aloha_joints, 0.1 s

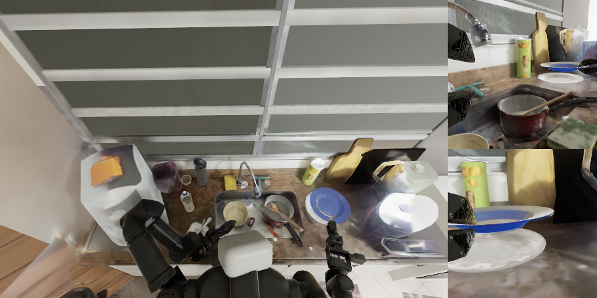R joints 45 -26 -31 -119 -132 -5 -4, 377 -544 219, 93 -25 -26, -25 8 -97, 4. L joints 62 143 16 -151 8 43 53, 333 10 290, 55 -80 -23, -13 19 -97, 35. Camera -40 46 1378, 63 1 -77, 0 -100 -2
[1.087, 2.488, 0.276, -2.643, 0.139, 0.753, 0.923, 0.38, 0.782, -0.458, -0.542, -2.079, -2.306, -0.082, -0.078, 0.04]

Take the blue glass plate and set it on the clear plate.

[1.087, 2.488, 0.276, -2.643, 0.139, 0.753, 0.923, 0.39, 0.788, -0.460, -0.542, -2.083, -2.300, -0.081, -0.081, 0.00]
